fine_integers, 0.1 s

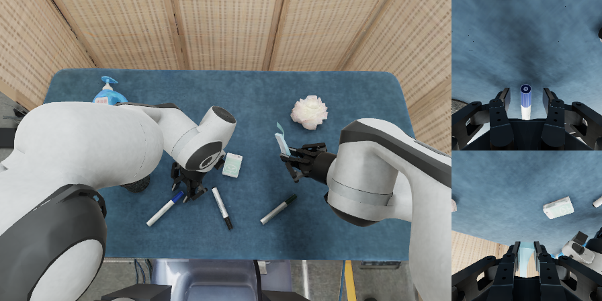R 462 -190 176, 51 55 -67, -73 68 0, 18. L 376 123 23, -43 40 -81, -68 -74 0, 44. Camera 201 -21 832, 37 1 -93, 5 -100 1
46229,-18999,17576,-9367,21437,4190,1830,37577,12290,2274,-26010,10089,8410,4427

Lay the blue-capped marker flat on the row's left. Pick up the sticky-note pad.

46230,-18999,17580,-9360,21440,4193,0,37490,12388,2678,-25981,10151,8408,4435
